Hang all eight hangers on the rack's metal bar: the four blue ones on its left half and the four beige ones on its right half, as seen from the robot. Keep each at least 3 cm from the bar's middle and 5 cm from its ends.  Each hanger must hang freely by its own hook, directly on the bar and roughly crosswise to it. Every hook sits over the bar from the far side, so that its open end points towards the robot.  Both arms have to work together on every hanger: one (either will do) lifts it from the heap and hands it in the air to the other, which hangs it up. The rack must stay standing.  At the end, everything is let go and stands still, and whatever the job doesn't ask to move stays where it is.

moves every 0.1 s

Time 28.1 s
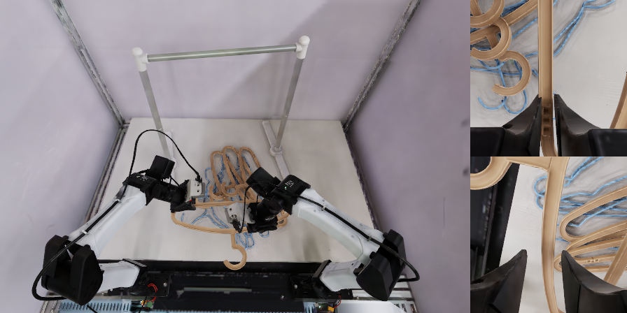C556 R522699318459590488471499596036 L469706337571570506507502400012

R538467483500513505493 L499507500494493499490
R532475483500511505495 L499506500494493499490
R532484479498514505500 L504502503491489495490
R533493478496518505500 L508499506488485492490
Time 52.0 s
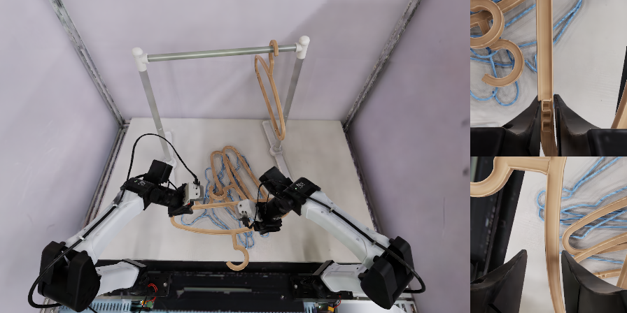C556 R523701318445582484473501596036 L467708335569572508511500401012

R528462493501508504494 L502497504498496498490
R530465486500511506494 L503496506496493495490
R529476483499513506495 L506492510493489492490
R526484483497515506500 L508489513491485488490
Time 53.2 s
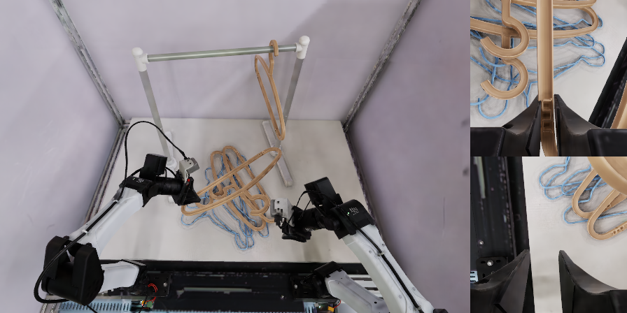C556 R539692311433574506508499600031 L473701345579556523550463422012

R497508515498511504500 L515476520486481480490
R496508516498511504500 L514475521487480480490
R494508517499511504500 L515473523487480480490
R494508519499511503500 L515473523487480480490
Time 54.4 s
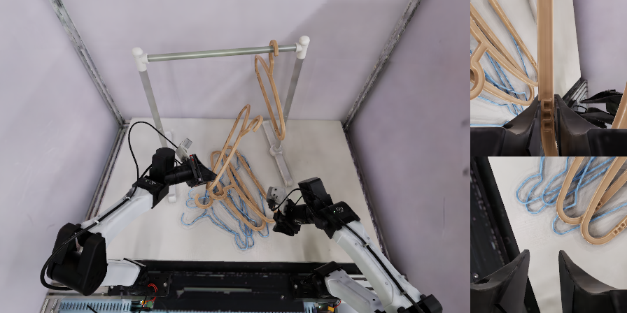C556 R535702321431571517533509594031 L488689360579538548550415486012

R489516530499513500500 L526445543495476479490
R488517531500513499500 L527441544497476479490
R491510526501511500500 L519449536500481483490
R490511528501511500500 L518451535500482483490
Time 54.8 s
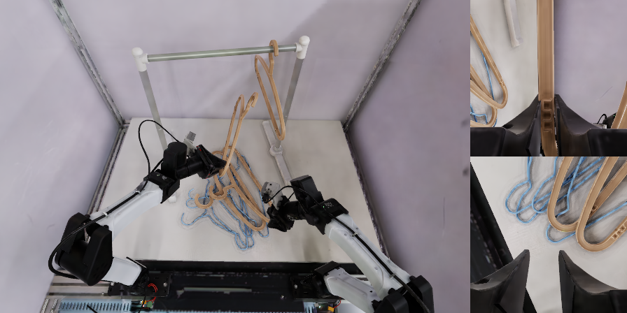C556 R532707326433572520540513591031 L497681368574533558539408504012

R490512529501512500500 L519451536499481483490
R491512526500510499500 L518452533501484485490
R490514527500511499500 L522449533501484483490
R489514530500512500500 L522448533501484482490
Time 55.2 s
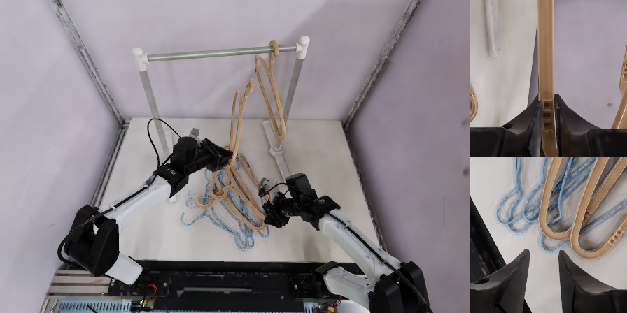C556 R530711330435573522547515587031 L504676374570531564527405516012

R489513529500512500500 L520450532501484483490
R487517532499513500500 L523448532501485482490
R486518535499515500500 L522446533500484481490
R487516533500514500500 L519449530501486483490
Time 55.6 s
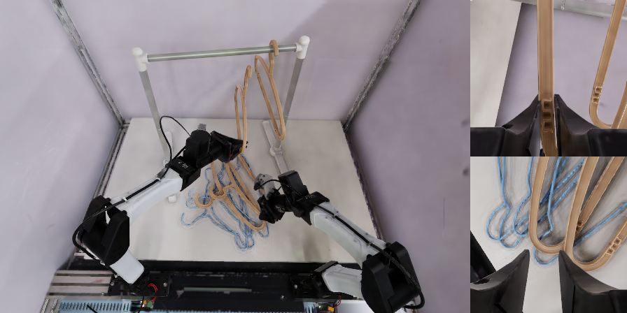C556 R527717336438575524555519581031 L513668382566526570512404524012

R485517538499516500500 L515450525501487485490
R483517544499518501500 L510452520500489489490
R484513541500516501500 L505456517500491491490
R483509542502516501500 L501453512502493494490
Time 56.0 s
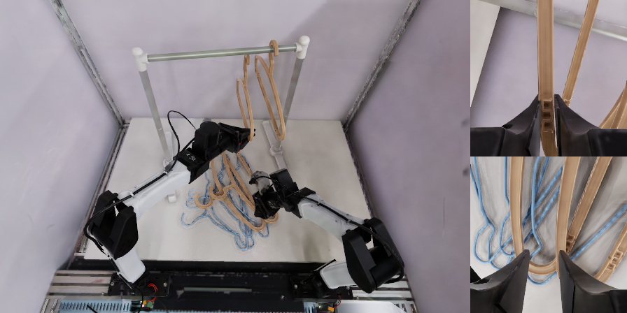C556 R524725342443578526565524572031 L518659386563523574501404528012

R483503542504515502500 L497453507502494497490
R484500538504512502500 L496450505503495499490
R488499531504510502500 L497446504505496499490
R492496523505507501500 L497448503507496499490
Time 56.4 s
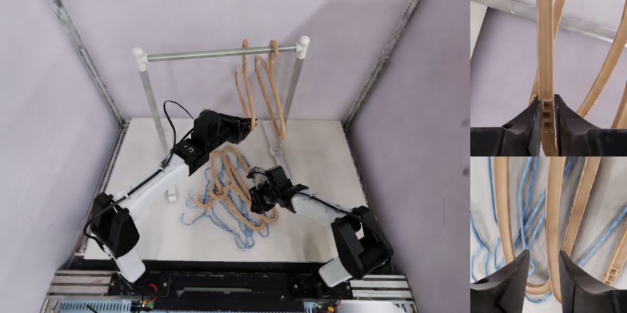C556 R521728347445578529571526566031 L518647387562521576498404528012

R494493520506505501500 L498454504508496499490
R494493518506504501500 L498462504508496499490
R494494517505503500500 L502467504509497499490
R494494517505503500500 L503469503510497499490
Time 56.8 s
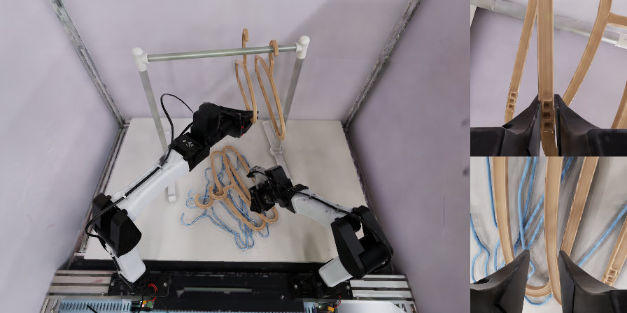C556 R521727348445578530572526565031 L519641388562519577497404526012

R495494517505503500500 L505468502511497499490
R495495516505503500500 L502470502510497500490
R496496515505503500500 L502471501510497500490
R495496515505503500500 L502474501510497500490
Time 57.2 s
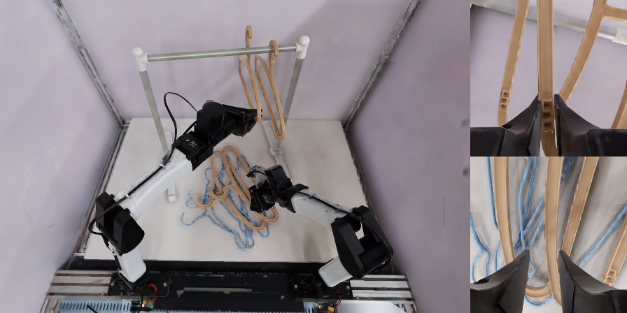C556 R521727348445577530572526565031 L521639388562517577497403525012

R495496515505503500500 L504477501510498500490
R495496515505503500500 L504478501510498500490
R496496515505503500500 L504476502510498500490
R496496515505503500500 L502473502510498499490
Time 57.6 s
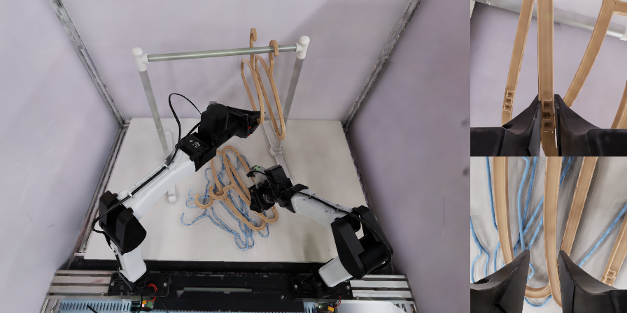C556 R521727349445577531572525565031 L524641387562518576498403525012

R496496514504502500500 L500471501511498499490
R496496512504502500500 L498471501510498499490
R496496512503502500500 L496473502510497499490
R497496511503502500500 L496472502510497499490
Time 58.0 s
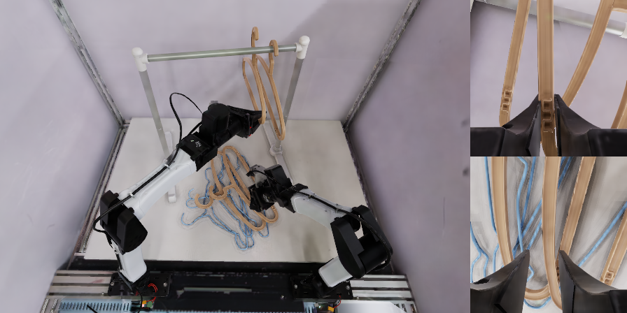C556 R521727349445577532572525564031 L525640387562518576499403524012

R497497511503502500500 L496473502510497499490
R497497510503502500500 L496473502510497499490
R497497510503502500500 L496473502509498498490
R497497510503502500500 L496473502509498498490
R497497510503502500500 L496473502509498498490
R497497510503502500500 L496473502509498498490
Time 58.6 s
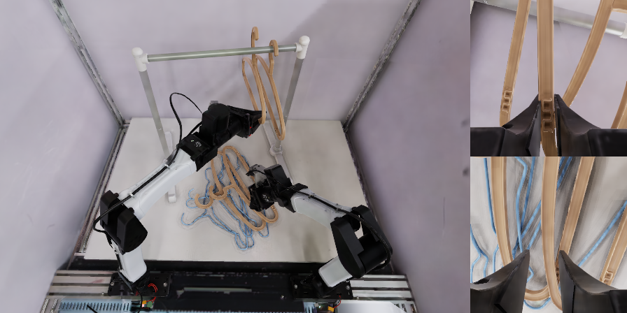C556 R521727350445577533573524564031 L525640387562518576499403524012

R497497509503501500500 L496473502509498498490
R497497507 L497475502509498498490
R498498504 L497480502507498499490
R499499502 L498488501505498499490
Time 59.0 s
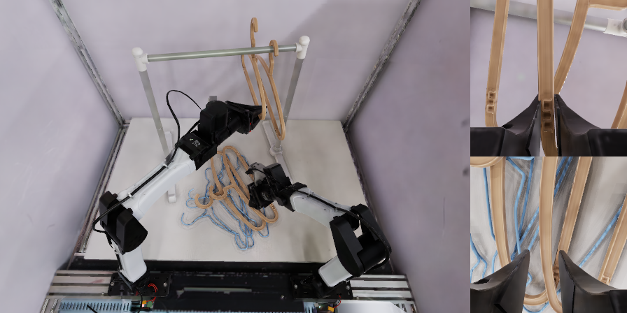C556 R520726352446576535573523564031 L524635387562512578497402518012

L498494500
L499496500
L499497500
hold
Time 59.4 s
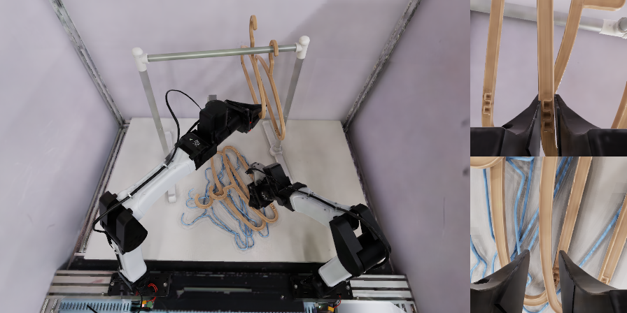C556 R520726352446576535573523564031 L524634388561511578497401516012

hold
hold
hold
hold
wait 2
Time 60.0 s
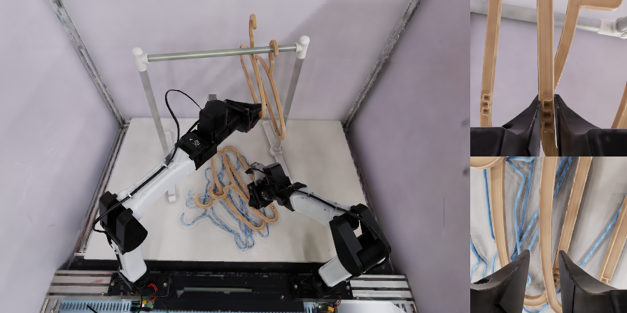C556 R520726352446576535573523564031 L524633388561510579497401515012

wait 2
L500501498
L500501498
R499502500 L501497499502500500490
R498503501 L501493500505499499490
R496507503 L502495501507499499490
R494511504 L504499502509499499490
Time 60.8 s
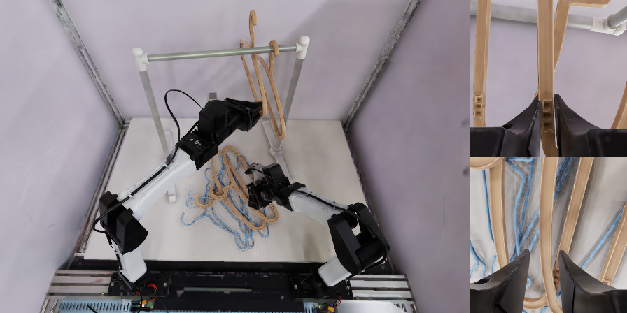C556 R519728352446577535573523564031 L524631388560506580495401510012

R491513506 L507510502508499500490
R489514507 L508516501507499501490
R489511508 L509517501506499501490
R490509509 L509517501506500501490
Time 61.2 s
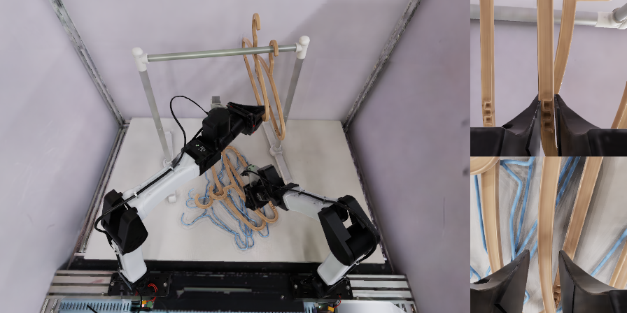C556 R516733353446577534573523565031 L527635388560501580496400504012

R493505508 L508517502505500501490
R495503506 L508520503504500501490
R498502503 L509523504503500501490
R499501502 L510525503
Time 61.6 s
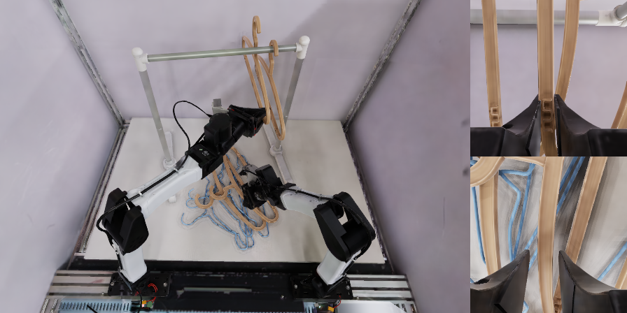C556 R515734355446576535573522565031 L527638388559496581495400499012

L511526501502500502490
L510526499
L509526497
L509526495
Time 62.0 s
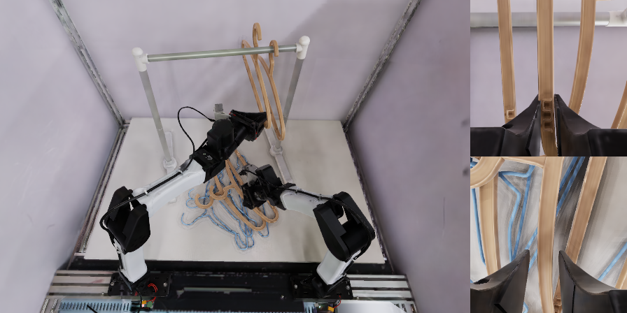C556 R515734355446576535573522565031 L529643389557495582496400497012

L509525494500502502490
L508522494
L505520496
L503516498
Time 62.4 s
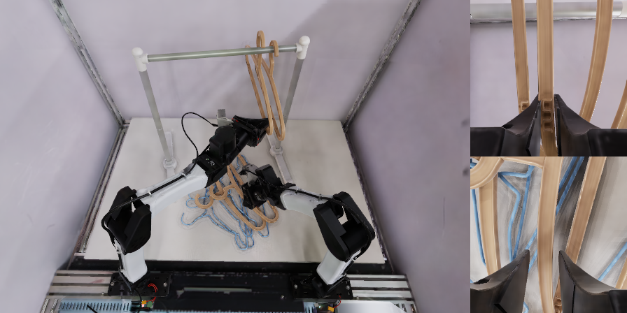C556 R515734355446576535573523564031 L530647386559495581496400496012

L502516498498501502490
L503515497497501502490
L503516496497501502490
L503516495497501502490
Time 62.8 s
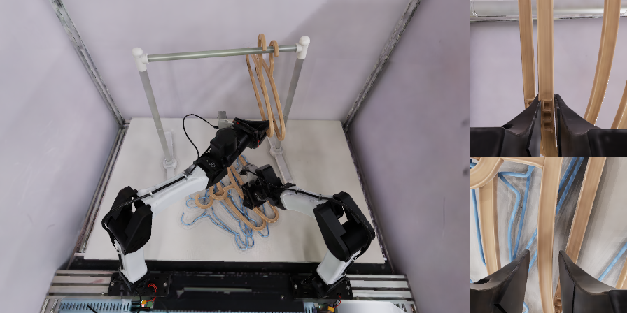C556 R515734355446576535573523564031 L531649386559496580497400497012

L502515496497501502490
L500511497
L499508498
L499507499
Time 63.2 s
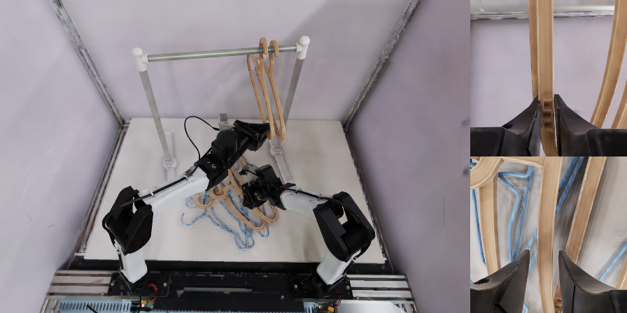C556 R515734355446576535573523564031 L532651385560497580498400498012

L499506499
L499505499
L499505499
L499505499
L499505498
L499505499
L499504499
L499503499
